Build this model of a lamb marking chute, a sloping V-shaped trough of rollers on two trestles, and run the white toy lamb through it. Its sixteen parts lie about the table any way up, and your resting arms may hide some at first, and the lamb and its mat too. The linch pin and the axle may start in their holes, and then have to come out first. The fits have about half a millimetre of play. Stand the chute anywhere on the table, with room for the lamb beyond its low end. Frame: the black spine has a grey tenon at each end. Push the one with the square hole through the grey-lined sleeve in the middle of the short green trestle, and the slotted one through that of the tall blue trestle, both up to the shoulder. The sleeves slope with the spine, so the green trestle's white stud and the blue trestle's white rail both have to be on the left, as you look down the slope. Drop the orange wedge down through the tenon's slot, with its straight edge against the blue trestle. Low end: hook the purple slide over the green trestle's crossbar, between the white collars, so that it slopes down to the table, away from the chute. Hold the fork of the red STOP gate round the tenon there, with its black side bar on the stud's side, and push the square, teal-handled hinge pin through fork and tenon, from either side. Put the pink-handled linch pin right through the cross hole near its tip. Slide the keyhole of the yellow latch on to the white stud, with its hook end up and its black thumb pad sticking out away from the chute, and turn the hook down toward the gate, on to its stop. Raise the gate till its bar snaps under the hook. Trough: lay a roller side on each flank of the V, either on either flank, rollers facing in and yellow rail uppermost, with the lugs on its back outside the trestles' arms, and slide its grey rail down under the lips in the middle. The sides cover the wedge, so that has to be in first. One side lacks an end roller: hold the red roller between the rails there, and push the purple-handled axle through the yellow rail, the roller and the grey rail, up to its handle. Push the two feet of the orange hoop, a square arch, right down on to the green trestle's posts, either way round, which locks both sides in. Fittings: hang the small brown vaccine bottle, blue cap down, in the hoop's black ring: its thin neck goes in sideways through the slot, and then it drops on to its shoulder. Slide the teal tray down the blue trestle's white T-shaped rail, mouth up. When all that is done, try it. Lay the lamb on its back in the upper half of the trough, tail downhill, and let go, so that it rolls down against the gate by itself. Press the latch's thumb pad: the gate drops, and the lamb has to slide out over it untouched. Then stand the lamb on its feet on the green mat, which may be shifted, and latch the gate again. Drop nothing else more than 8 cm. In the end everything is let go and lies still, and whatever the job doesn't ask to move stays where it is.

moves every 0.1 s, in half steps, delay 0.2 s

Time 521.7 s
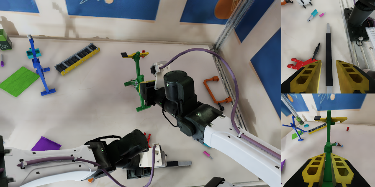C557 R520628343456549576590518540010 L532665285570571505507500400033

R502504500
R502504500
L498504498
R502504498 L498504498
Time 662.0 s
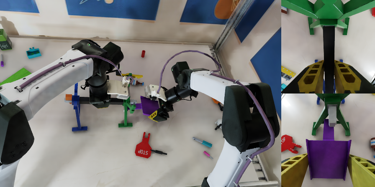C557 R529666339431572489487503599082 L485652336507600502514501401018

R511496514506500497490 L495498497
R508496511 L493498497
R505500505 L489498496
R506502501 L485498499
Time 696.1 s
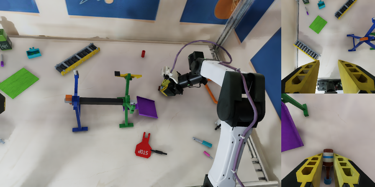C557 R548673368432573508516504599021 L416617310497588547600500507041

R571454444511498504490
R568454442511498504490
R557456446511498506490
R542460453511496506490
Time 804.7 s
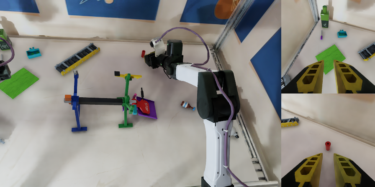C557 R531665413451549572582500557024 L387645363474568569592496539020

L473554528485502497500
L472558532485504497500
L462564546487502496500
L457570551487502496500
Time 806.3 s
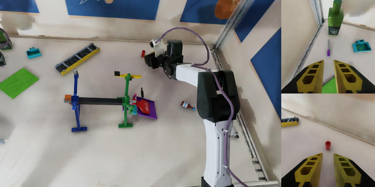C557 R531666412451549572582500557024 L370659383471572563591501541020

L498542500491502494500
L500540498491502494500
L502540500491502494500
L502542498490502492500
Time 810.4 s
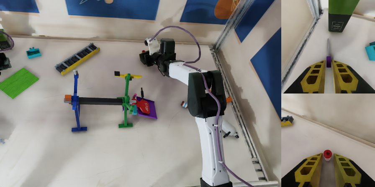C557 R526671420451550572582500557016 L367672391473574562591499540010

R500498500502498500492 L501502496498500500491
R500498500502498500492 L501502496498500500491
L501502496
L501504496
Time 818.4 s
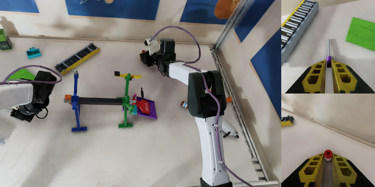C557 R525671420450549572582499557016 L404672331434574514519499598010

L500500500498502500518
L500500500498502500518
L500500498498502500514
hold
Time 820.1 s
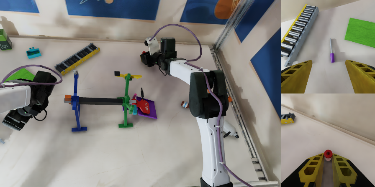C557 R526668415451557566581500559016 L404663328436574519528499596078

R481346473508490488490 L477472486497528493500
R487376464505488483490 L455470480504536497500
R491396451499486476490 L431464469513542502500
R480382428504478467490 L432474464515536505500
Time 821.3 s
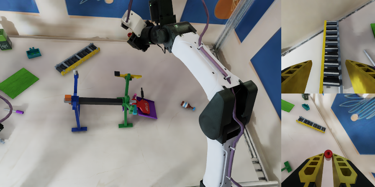C557 R502620383449566556531454583016 L378667304438573530549505587078

R459490361524450436490 L503486534514510499500
R464484364525450438490 L504486530514508499500
R466484364525450438490 L503488528514506497500
R468486366524452436490 L502488522512506498500
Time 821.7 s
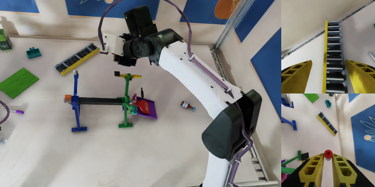C557 R489621362453573549492441581016 L378666306439572534552503585078

R472490365524452434490 L503492514508504498500
R474488366524452434490 L502494510
R477476372526452436490 L499496504
R475472381529450437490 L498496500
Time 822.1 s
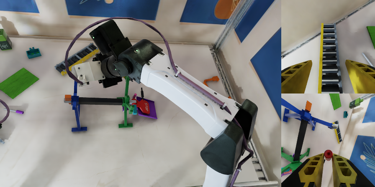C557 R479623342460580544457441569016 L378666308441571538554500584078

R474486385528450435490
R468518388526452432490
R469538390525452428490
R470558396526454432490
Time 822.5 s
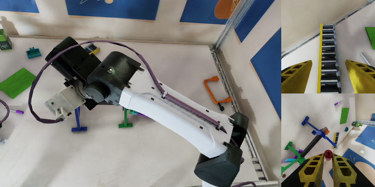C557 R467617322464581546429445543016 L378666308441571538554499584078

R471568402527456438490
R484590418522462443490
R489604431519466450490
R506598456514476459490
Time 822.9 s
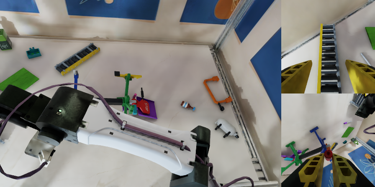C557 R455629301474585546407465514016 L378666308441571538554499584078

R513590473512484465490
R510576488511490473490
R506568491512490477490
R509580484512488475490
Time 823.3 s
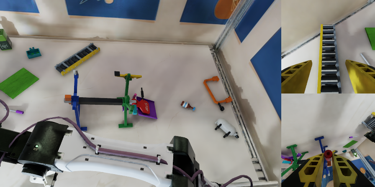C557 R456641296482587546403477505016 L378665308441571539554499584078

R510594478511486471490
R512598477511486471490
R512594479511488471490
R513580485510490476490
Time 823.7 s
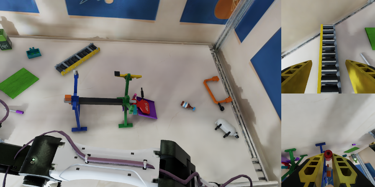C557 R455654292487588546401486498016 L378665308441571539554499584078

R510570490510492478490
R519562494508494480490
R524560497508494478490
R526542499508496480490
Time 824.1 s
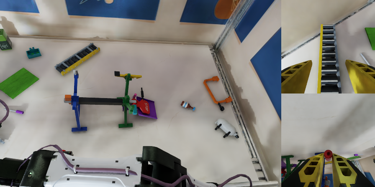C557 R455665289490588547401492495016 L378665308441571539554499584078

R523526502509496484490
R521516502508498486490
R521510502508498486490
R521508502508498486490
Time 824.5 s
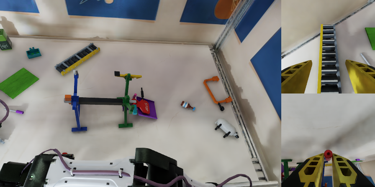C557 R455670289491588547400493494016 L378665308441571539554499584078

R521508502508498486490
R521508502506498487490
R520508500504498487490
R520506500502498487490
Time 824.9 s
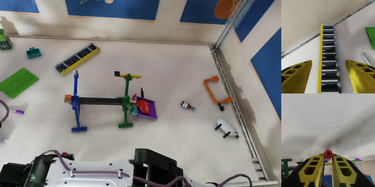C557 R455670289492587549400494493016 L378665308441571538554499584078

R516504501502500491490
R510502500
R506500499
hold
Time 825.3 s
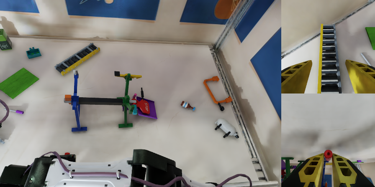C557 R457670289496586550400499493016 L378665308441571538554499584078

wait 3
R498502500
R496504499
R496506499
R496510499
R496510499
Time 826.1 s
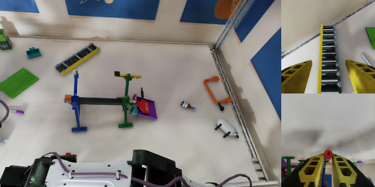C557 R458671289496586550400500493016 L378665308441571538554499584078

R498512498498500502490
R496510499
R492506500
R486500501497500507490
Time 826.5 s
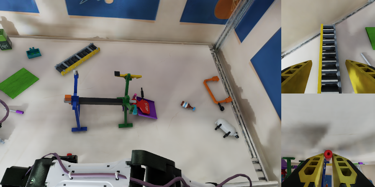C557 R459673289498587550400503493016 L378665308441571538554499584078

R486500501497500507490
R486500501497500507490
R486500501497500507490
R486500501497500507490
R486500501499500506490
R486500501499500506490
R490500500
R494500499
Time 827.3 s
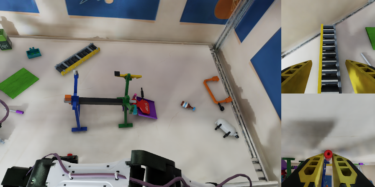C557 R458673289497586550400501493016 L378665308441571538554500584078

hold
hold
R498500500498500500518
R498500500498500500518
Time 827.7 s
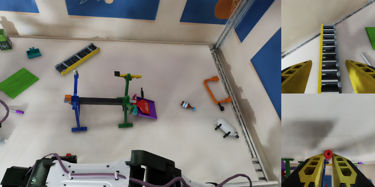C557 R458673289496586550400500492018 L378665308441571538554500584078

R498500498498500500514
R498496498
R500496500
R500496502
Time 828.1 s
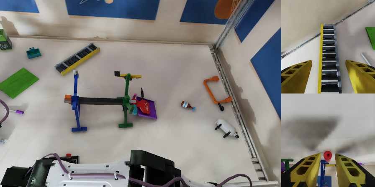C557 R458673289496587549400500492033 L378665308441571538554500584078

R500496502
R500496500
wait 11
L492502512504500501500
L484506523507502503500
L478514525507500503500
L479522527
L486514523
L488510523506504501500
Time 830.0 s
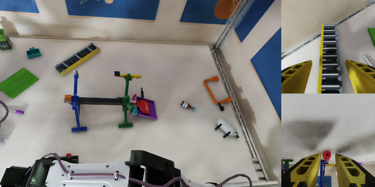C557 R457673289496587549400499492033 L376668309439570537553500585078

L490510522506504499500
L494512520504504497500
L496514519504504497500
L494512522506504497500
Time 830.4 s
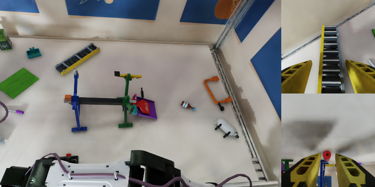C557 R457673289496587549400499492033 L374670310438570536552501586078

L492512524506504497500
L494514522504504497500
L496512521504506497500
L498510519506506497500
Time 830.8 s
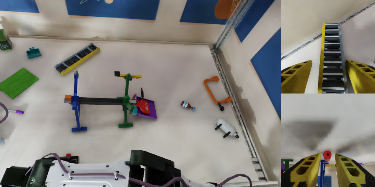C557 R458673289496587549400500492033 L372672310438570535551502586078

L499506518506504497500
L501504518506504497500
L503504518505504495500
L503504518506504497500
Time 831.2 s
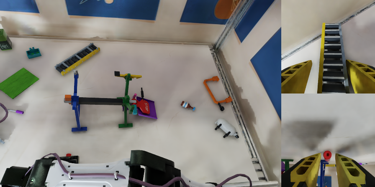C557 R458673289496587549400500492033 L372672310438570535551502586078

L503504518505506495500
L505504513504504497500
L502502510
L501500506
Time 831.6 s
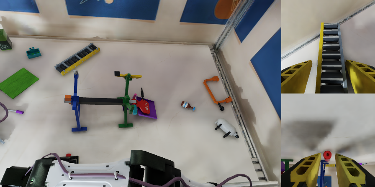C557 R458673289496587549400500492033 L372673311440571537552500585078

hold
hold
L502500500500500500464
L502500500500500500464
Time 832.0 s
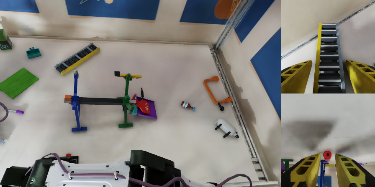C557 R458673289496587549400500492033 L372673312440570538553499585078

L500500500500500500482
L500500498500500500489
L500500498500500500489
L502502500500500500489
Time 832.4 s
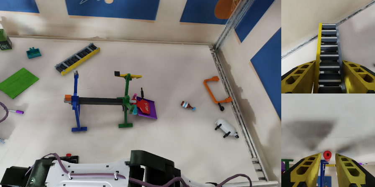C557 R458673289496587549400500492033 L372673312440570538553499585054

L502502500
L500500498
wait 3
R509482494498506500540 L513496485491502496490
R518466486496512503540 L527490470482506491490
R532446496494526509526 L553472447475512488490
R544428506491536516506 L573458433473518487490
R554406514488546525500 L587434434482526491490
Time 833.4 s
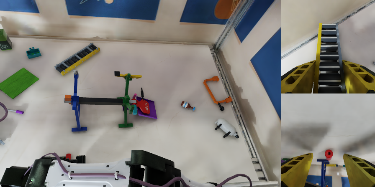C557 R460672288499587549400501496075 L374671309442573536554501584054

R565402518487550527500 L593424435487528496490
R576414522484554523500 L575450443487522496490
R577430520481552520500 L551478449483514495490
R576440516479552520500 L563486435472522493490
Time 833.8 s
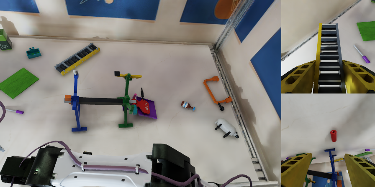C557 R466656292497588547402487517077 L387657304448573545566500576054

R578442515479552520500 L590468426470536492490
R578438513479552520500 L613442442478558494490
R574434514480552522500 L619436453483570495490
R574436512480552522500 L617458463479578496490
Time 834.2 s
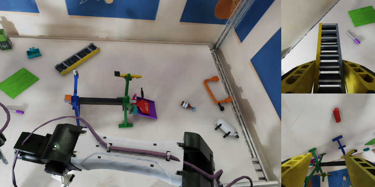C557 R476644298498590543411479541077 L399652297459578547578503563054

R572436513480550522500 L615472472479584496490
R568436513482550524500 L606482480481584498490
R563432512483550526500 L603484486487586496490
R558434513483552530500 L602482490493586495490
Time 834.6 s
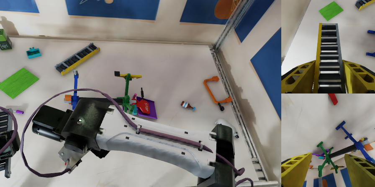C557 R487634303500592538426474563077 L418646295483582555597504525054

R556434514484552534500 L602482492495588495490
R556444516484552534500 L605480494499590494490
R554452516484550534500 L607478494501590494490
R554464514484550532500 L609476495504590491490
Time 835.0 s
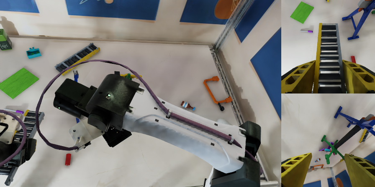C557 R497625309498594535448470580077 L432645295507584553598503483054

R552474514484550532500 L611470497510590488490
R553488512484550532500 L612466501515590485490
R555500512483550530500 L615462502519592482490
R554508514485550529500 L617460506522590479490
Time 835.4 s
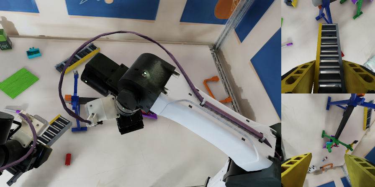C557 R507619314494595532474468591077 L447645294530585543582499443054

R548512517488548533500 L620458507526590477490
R547522520490548532500 L629462512530588474490
R543526524493548536500 L637466514531584470490
R540530529493548536500 L649478514528578468490
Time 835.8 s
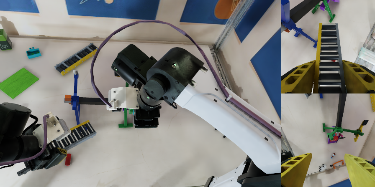C557 R521622317496596527500473596077 L462646294550582529552498415054

R541534531495548536500 L656486515526572468490
R539536531495548536500 L651506510519560472490
R541538531495548536500 L642518507514550477490
R541538531497548535500 L607508506510534480490
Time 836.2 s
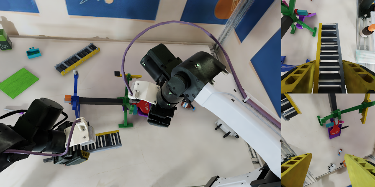C557 R534628320495597523528479594077 L482652295563577512519500402054

R541538533499546535500 L576494506507522482490
R541538535499546535500 L569486509508518480490
R542536537501546535500 L579492507506520480490
R542538539501546535500 L586506502505522483490
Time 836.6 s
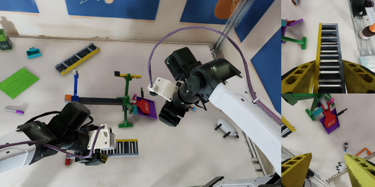C557 R546635323493598520553487584077 L493658296566575505507501400054

R544538538502546532500 L585512498503524483490
R543536532501542528500 L573506498503522485490
R542534527501538524500 L565502498501518485490
R518524521502524520500 L557498497501516485490
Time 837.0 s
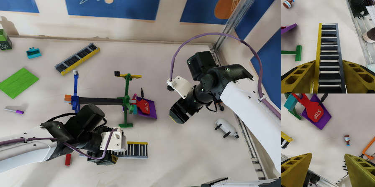C557 R559642327491598518574495567077 L503665296567575499498500400054

R495516517505512515500 L552498496501516485490
R481510516505504515500 L546500495501514485490
R478510512505502513500 L542502494501514485490
R478510510505502513500 L533504492498512488490
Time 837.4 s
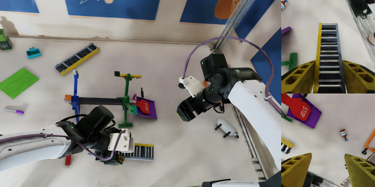C557 R564644328490598518581497559077 L508669296567574497495501400054

R480510510504502511500 L524508489497510493490
R481508510504500509500 L520500488497510493490
R486502511503500507500 L520492488498510490490
R491502508 L516490489498508492490
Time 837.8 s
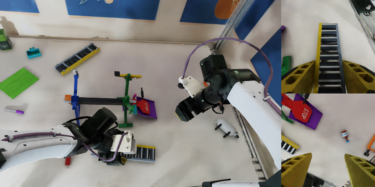C557 R562645329487597519581500558077 L510672296568573496493501400054

R494502503 L516490489497508493490
L516490487497508493490
L514490487497508493490
L514488489497508493490
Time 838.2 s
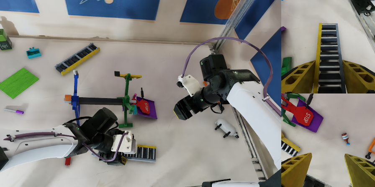C557 R561645330484596521581501558077 L510672296568573496493501400054

R502502498 L511490494499506494490
L508492498
L504496499
hold
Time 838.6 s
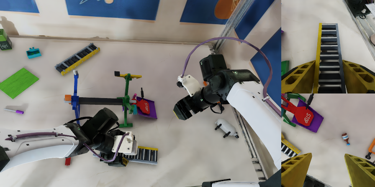C557 R561645330484596521581501558077 L512671295570571493490500401054

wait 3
L500502502
L501506504
L500512502
L498514500
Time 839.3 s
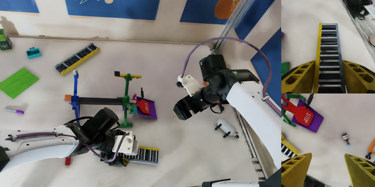C557 R561645330484597521581501558077 L512671295570571492489500401054

L498510500
L496508499
L493506497
L493508497
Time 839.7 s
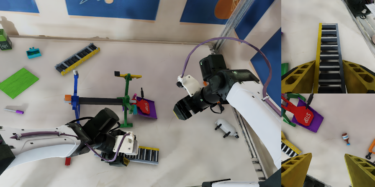C557 R561645330484597521581501558077 L513672295571570493489501401054

L493508495
L493508495
L493508495
L491508496
L491508496
L493508495
L496504499
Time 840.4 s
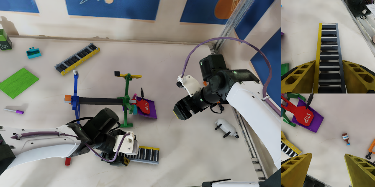C557 R561645330484597521581501558077 L512672295571570493489501401054

hold
hold
hold
L498500500498498502517
L498500500498498502517
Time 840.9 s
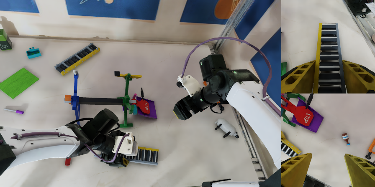C557 R561645330484597521581501558077 L512673295571571492489500401054

L498500500498498502512
hold
hold
hold
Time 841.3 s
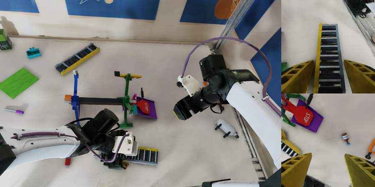C557 R561645330484597521581501558077 L512673295570571492489500401070

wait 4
L476492492495500505500
L453484487492504510500
R497470476492496500500 L432456485488500511500
R492438451481494498500 L417432483484496511500
R484396448483490497500 L428402483482490512500
